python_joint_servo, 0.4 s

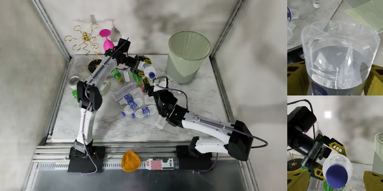R joints 58 68 44 26 43 -2, 302 -64 333, 97 23 2, 23 -97 0, 63. L joints -23 130 128 -53 59 -75, 425 -44 252, -8 -91 -42, 55 -39 74, 58. Camera -166 -6 965, 50 -1 -87, -1 -100 1
right.servo_j([1.014, 1.188, 0.766, 0.455, 0.752, -0.032])
right.gripper.move(0.063)
left.servo_j([-0.408, 2.268, 2.236, -0.920, 1.024, -1.307])
left.gripper.move(0.058)

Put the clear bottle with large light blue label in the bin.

right.gripper.move(0.062)
left.servo_j([-0.385, 2.320, 2.400, -1.053, 1.057, -1.354])
left.gripper.move(0.048)
